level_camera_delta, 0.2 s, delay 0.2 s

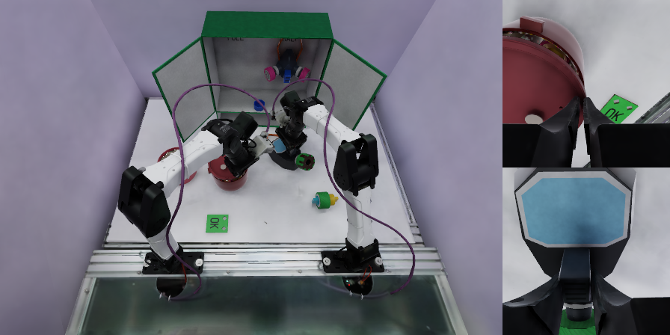R 160 781 523, -11 98 15, 82 1 57, 26. L -45 711 379, 26 96 14, 51 -2 -86, 7. Camera 850, 0 87 49, 100 0 0

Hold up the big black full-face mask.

R500500500500500500474 L501509502501499499493
